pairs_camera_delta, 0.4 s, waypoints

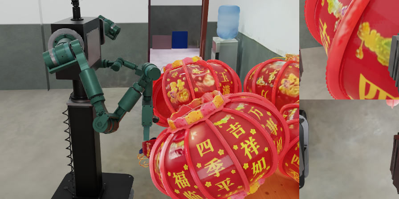R -15 155 1494, -3 95 32, 2 32 -95, 53. L 70 -152 2338, 92 38 -1, -15 33 -93, 52. Camera 943, 0 -94 -34

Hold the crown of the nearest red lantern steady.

R: position x=-27 y=-28 z=+61 rotation rx=-1.6 ry=-26.2 rz=-4.1 grip=-3 | L: position x=+5 y=-27 z=+11 rotation rx=-3.1 ry=+1.4 rz=+0.7 grip=-2
